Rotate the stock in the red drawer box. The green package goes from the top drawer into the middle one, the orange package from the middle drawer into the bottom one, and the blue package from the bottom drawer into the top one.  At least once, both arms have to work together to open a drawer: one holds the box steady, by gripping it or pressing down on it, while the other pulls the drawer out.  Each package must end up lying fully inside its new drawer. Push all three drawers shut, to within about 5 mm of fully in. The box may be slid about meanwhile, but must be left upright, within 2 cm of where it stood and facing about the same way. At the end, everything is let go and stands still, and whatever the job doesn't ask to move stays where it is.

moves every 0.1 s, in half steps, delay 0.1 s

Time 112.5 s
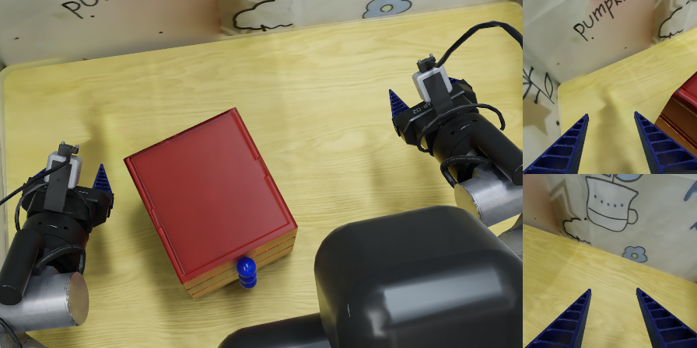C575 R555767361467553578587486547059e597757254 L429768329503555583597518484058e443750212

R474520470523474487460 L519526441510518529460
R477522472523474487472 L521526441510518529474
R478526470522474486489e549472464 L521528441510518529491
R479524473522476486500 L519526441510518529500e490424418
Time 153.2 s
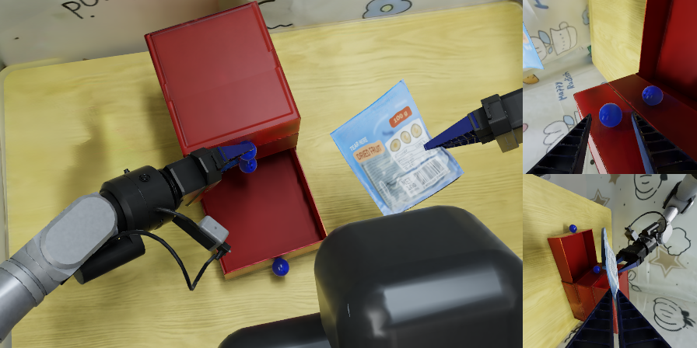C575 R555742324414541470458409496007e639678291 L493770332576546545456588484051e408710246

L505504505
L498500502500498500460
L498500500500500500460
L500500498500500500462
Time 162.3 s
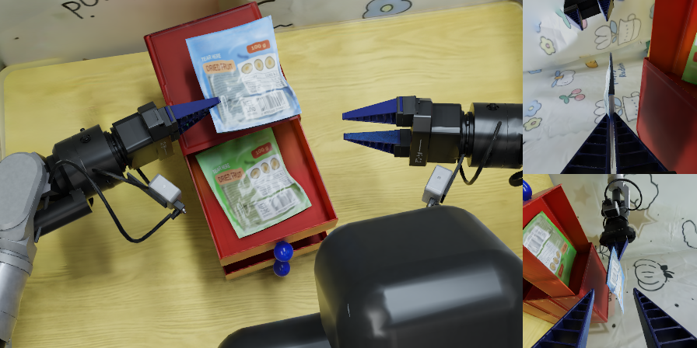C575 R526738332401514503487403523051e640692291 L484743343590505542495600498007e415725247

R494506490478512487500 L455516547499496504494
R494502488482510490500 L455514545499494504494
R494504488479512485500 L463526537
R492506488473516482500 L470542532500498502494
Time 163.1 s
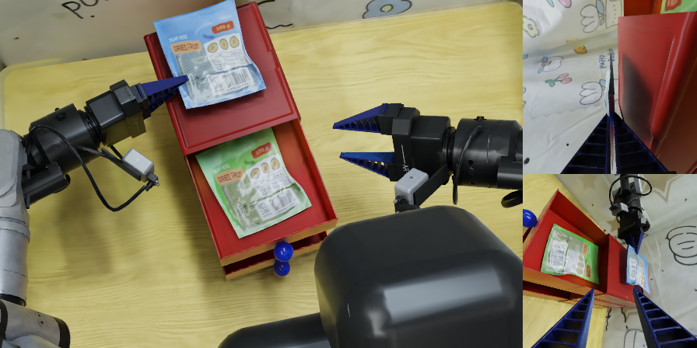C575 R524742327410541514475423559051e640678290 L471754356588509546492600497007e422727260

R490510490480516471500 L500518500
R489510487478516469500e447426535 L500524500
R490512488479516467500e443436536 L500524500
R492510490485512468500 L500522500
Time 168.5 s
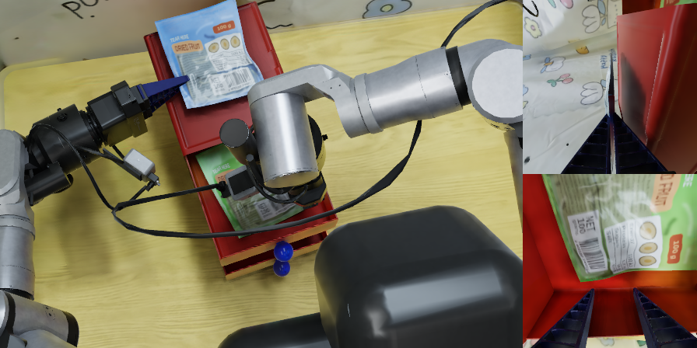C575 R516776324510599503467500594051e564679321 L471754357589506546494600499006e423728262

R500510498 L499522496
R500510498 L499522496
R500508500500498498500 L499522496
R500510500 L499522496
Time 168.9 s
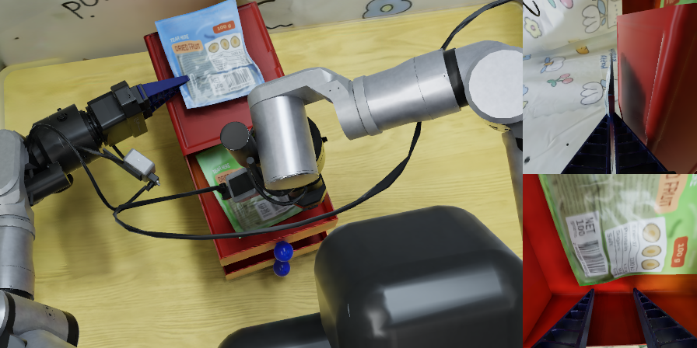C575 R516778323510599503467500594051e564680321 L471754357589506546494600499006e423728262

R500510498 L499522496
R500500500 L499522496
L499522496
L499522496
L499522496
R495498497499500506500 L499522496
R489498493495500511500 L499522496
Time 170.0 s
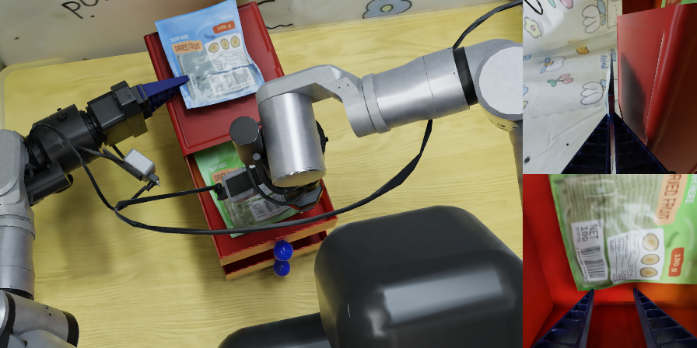C575 R511778322500600500467500594051e567681322 L471754357589506546494600499006e423728262

R483500494498500508500 L499522496
R485498495498500508500 L499522496
R487498495496500507500 L499522496
R489498495496500507500 L499522496
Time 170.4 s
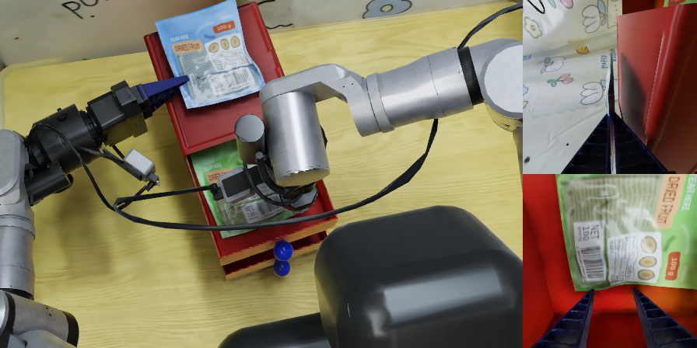C575 R508778321495600498466500594051e568681323 L471754357589506546494600499006e423728262

R489498495499500506500 L499522496
R492498498499488506500 L499522496
R496498501499476506500 L499522496
R499500504497474505500 L499522496
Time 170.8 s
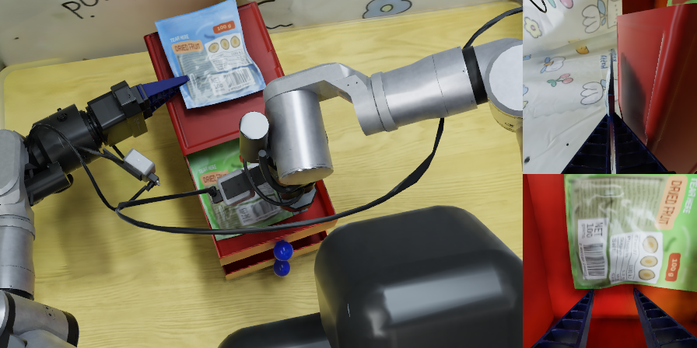C575 R507778320492600497463500593051e569682323 L471754357589506546494600499006e423728262

R498500502497472505500e518518504 L499522496
R496498499499484504500 L499522496
R495498497 L499522496
R495500495 L499522496
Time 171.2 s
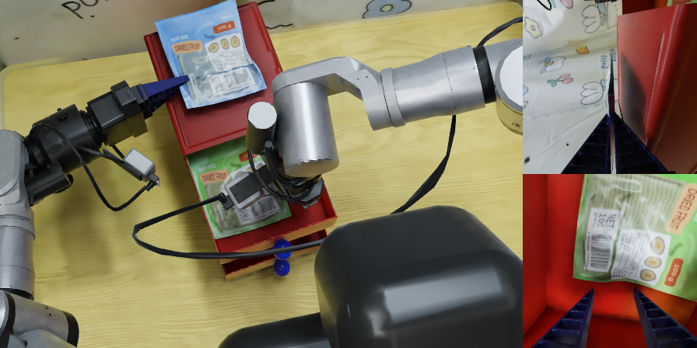C575 R508778322490599494448500585051e572684324 L471754357589506546494600499006e423728262

R495500497 L499522496
R495498497 L499522496
R495498497 L499522496
R495500497 L499522496
R495500497 L499522496
R489494493506500510500 L499522496
R485488493511502517500 L499522496
R486486491512502519500 L499522496
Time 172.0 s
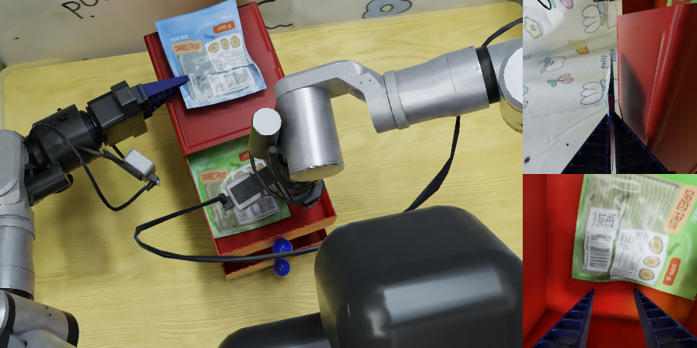C575 R507778322487599497449496586051e574684324 L471754357589506546494600499006e423728262

R485486493514500522500 L499522496
R486486491514500522500 L499522496
R486486489512500521500 L501522496
R484488488507506522500 L501522496
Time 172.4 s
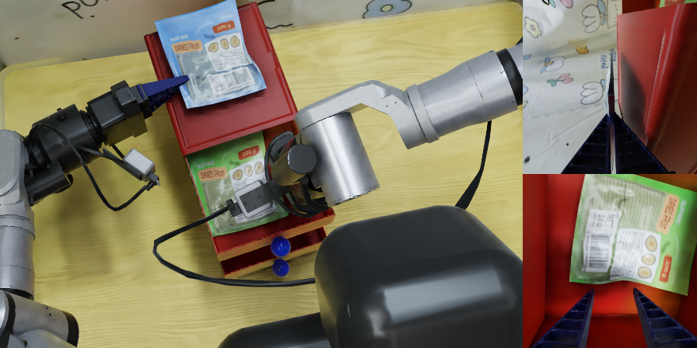C575 R506776322475596508453480586051e580682324 L471754357589506546494600499006e423728262

R484488488501512525500 L501522496
R484488488498514526500 L501522496
R482488488498514526500 L501522496
R483486486495512530500 L501522496
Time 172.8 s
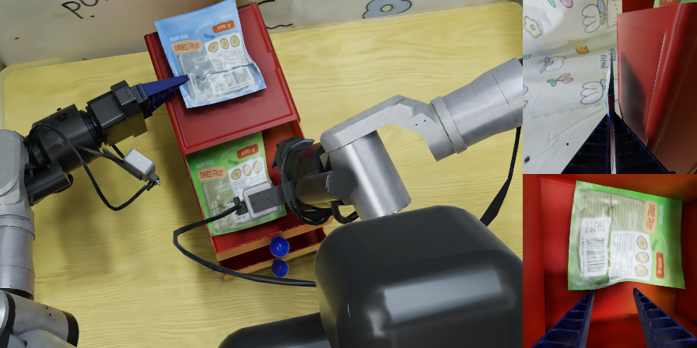C575 R505775321461591514466472590051e588684324 L471754357589506546494600499006e423728262

R481484485493510533500e559540493 L501522496
R480484487493512533500e560544489 L501522494
R480484487491512533500 L501522494
R481482485491508531500 L501522494
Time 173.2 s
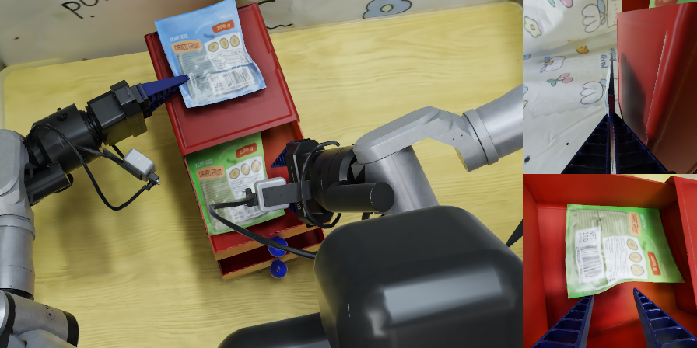C575 R503773321445582516482470594051e599691322 L471754357589506546493600499006e423728262

R484482488491506531500 L499522494
R486484489490504528500 L501522494
R488484489490504528500 L501522494
R495484495502500519500 L501524494
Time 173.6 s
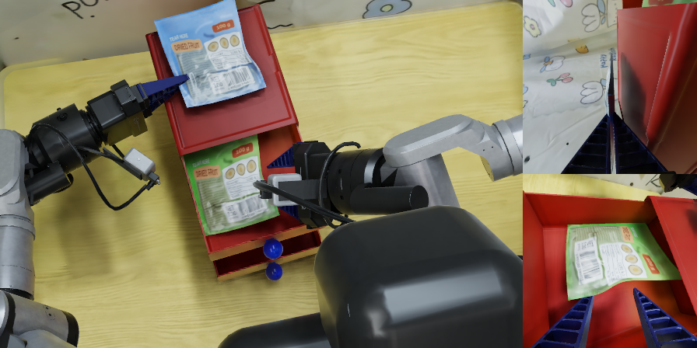C575 R501770320430570515493473596052e609697318 L471754357588506546493600499006e423728262

R503486497512494509500 L501522494
R498488498522486501500 L501522494
R495492497528478496500e498502502 L501524494
R489494493522474495500 L501524494
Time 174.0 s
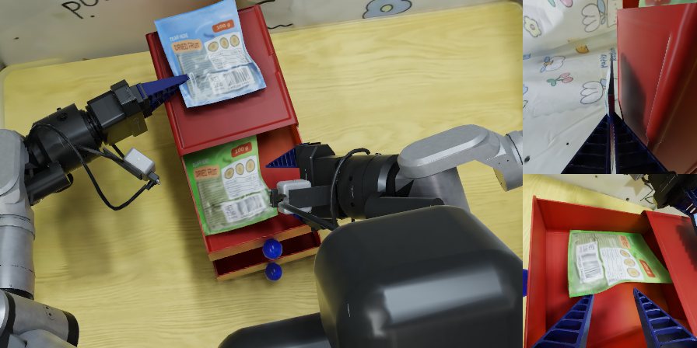C575 R500768319425565517488462592052e612699316 L471754357588506546493600499006e424728262

R487496495513476495500 L501522494
R486496499512476494500 L501522494
R486498499512474494500 L501524494
R484498498509474496500 L501524494
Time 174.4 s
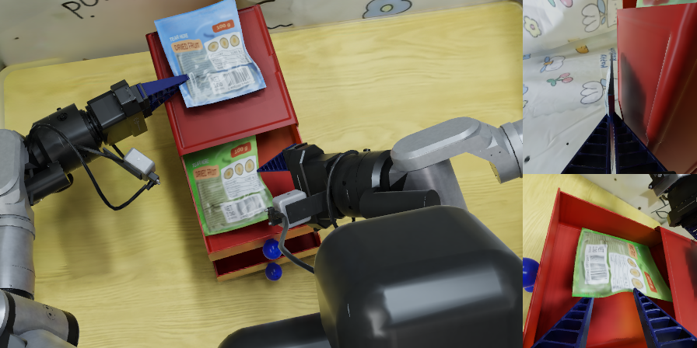C575 R498768318426566510470454583052e609695318 L471754357588506546493600499006e424728262

R484498496510472494500 L501522494
R486498497510472494500 L501522494
R484496496508472494500 L501524494
R496500491514472501478 L501524494
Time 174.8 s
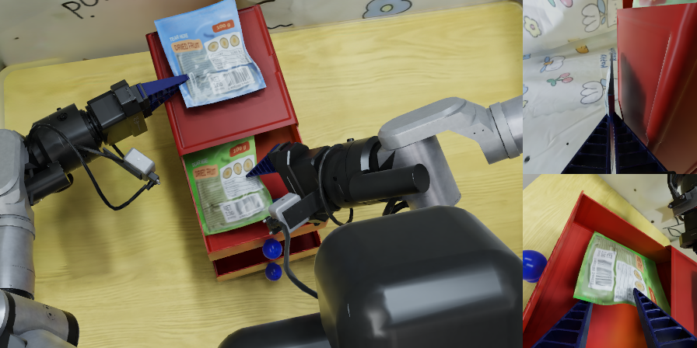C575 R495768317427569500454451574052e604687320 L471754357588506546493600499006e424728262

R502498484521472509478e515508495 L501522494
R515500479518474512460 L501522494
R515494479514476518466 L501524494
R515490487513482517476 L501524494
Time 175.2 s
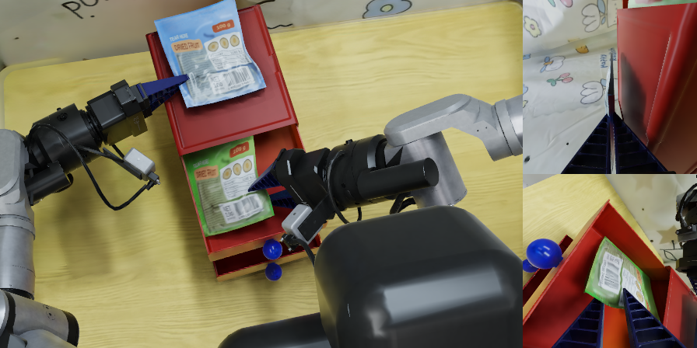C575 R495766314424564493443438553023e606685320 L471754357588506546493600499006e424728262

R514488491511486517480 L501522494
R511482496511486517481 L501522494
R511480498513488517484 L501524494
R518474494516488522486 L501524494
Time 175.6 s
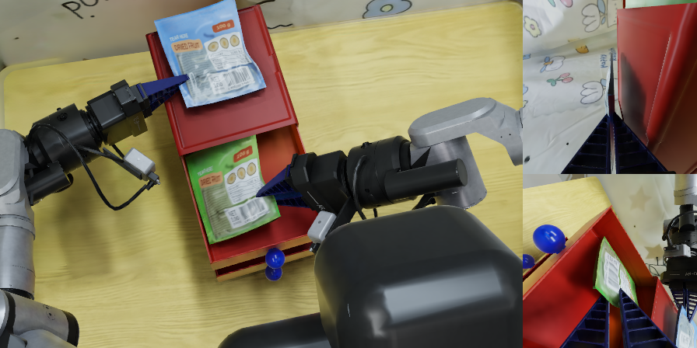C575 R497763312418556489445428542014e612688317 L471754357588506546493600499006e424728262

R526466485516486528488 L501522494
R519478488508492518491 L501522494
R505492497501498504493 L501524494
R496494499502500500493 L501524494
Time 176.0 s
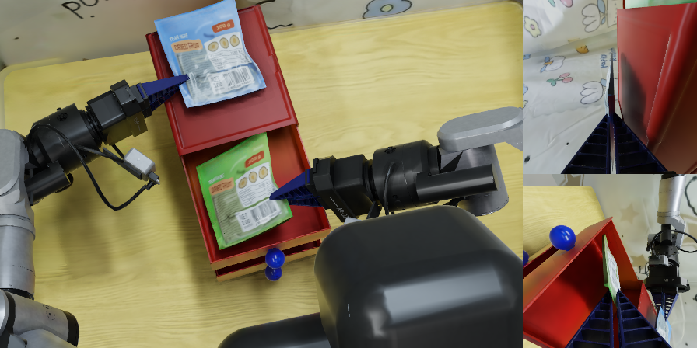C575 R501759310411545487454417530007e622692311 L471754357588506546493600499006e424728262

R498496500502500500493 L501522494
L501522494
R498496500 L501524494
L501524494
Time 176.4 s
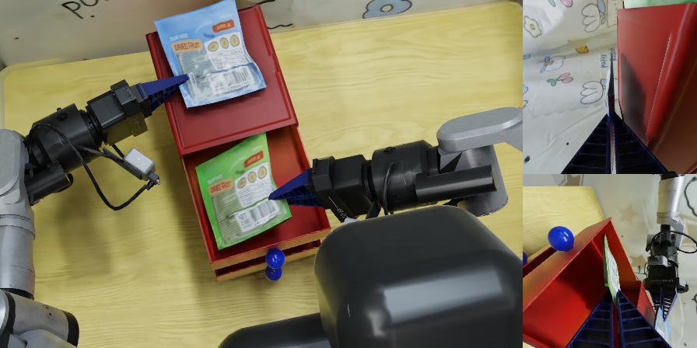C575 R501759310411544487454416530007e622692311 L471754357588506546493600499006e424728262

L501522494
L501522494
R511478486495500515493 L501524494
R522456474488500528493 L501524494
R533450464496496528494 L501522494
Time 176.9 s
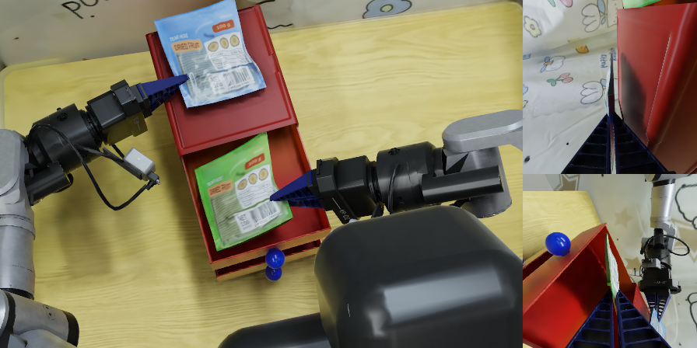C575 R502755308408538486460414531007e625693309 L471754357588506546494600499006e424728262

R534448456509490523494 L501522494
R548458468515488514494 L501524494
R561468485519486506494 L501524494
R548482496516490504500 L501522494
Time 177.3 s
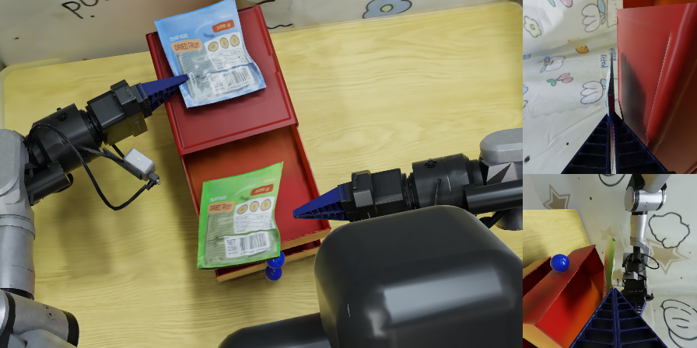C575 R509746302405526482470408525003e633692301 L471754357588506546494600499006e424728262

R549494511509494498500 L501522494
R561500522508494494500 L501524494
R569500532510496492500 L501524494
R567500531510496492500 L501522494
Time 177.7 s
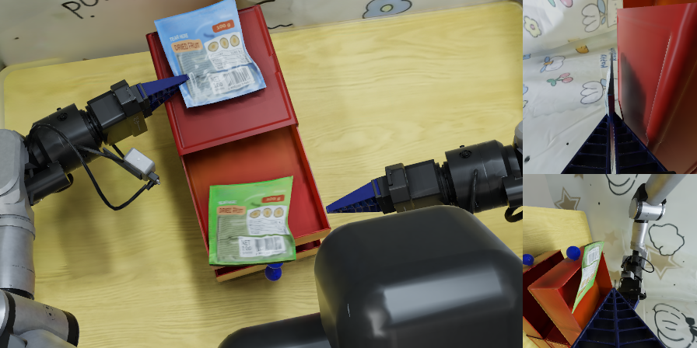C575 R522743303407529477468406513000e637683295 L471754357588506546494600499006e424728262

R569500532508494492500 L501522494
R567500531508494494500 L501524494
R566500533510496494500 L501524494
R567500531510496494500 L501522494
